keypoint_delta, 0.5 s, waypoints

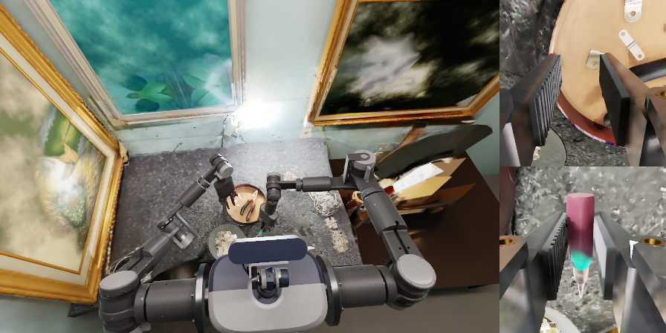R 55 1235 450, -8 100 -4, 70 3 -71, 17. L -115 1224 572, 11 98 -15, 82 -1 57, 26. Camera 1290, -1 84 55, 100 1 0

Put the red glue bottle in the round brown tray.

R500500500504500497497500503 L483503480507499494500499490
